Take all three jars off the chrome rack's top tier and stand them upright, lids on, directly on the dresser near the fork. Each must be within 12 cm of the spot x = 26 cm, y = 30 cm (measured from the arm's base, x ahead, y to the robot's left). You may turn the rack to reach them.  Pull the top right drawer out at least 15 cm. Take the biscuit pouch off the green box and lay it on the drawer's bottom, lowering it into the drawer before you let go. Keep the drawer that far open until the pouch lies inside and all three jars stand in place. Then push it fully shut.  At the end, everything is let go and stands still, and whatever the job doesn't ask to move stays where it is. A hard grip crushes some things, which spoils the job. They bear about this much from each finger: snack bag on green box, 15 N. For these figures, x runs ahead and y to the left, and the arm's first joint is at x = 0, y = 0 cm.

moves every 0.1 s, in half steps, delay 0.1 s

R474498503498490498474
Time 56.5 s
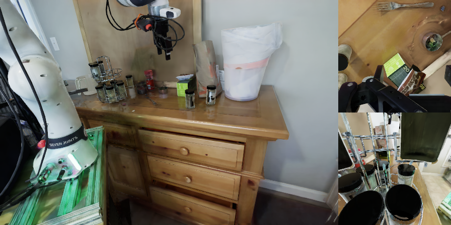C527 R488533456500598522456480588087e398439369

R446494507498480498474
R399490513493464495477
R358482513491452494487
R331476511490442492500
R317472505488438490500
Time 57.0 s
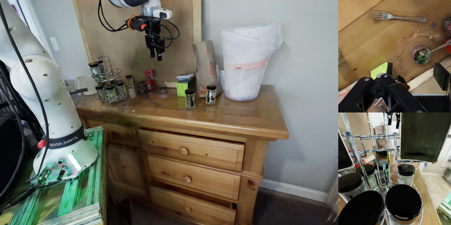C527 R475533461496598519442482579061e394439367

R318472499489436488500
R322472496489434488500
R325474495489434488500
R328474497489434488500
R331474500487436488500
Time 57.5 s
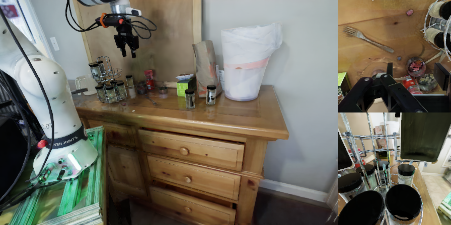C527 R440528466495599510414490550061e383441358

R333474502487436488500
R344474504490438490500
R355470508490440490500
R377472507492454491500
R393476508493466493500
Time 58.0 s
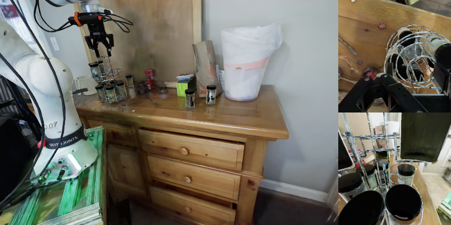C527 R408525468498600502401498513061e379443352

R424482506495480497500
R442486506496488499500
R468490503
R482492502
R490494502
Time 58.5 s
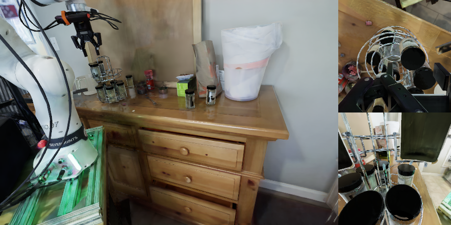C527 R395522470501600501400501500061e378443351

R492494502
R492494502
R492496502
R494496501
R496498501
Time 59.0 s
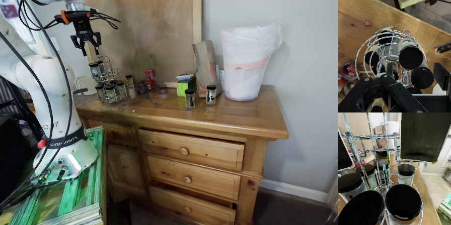C527 R394522470500600500400500500061e378443351

hold
hold
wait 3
R502518500
R500536500
R500554500
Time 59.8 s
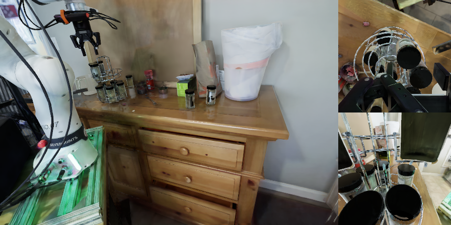C527 R393522470500600499400500501061e379443352

R502568502
R505570503
R507568503
R507556503
R507546503
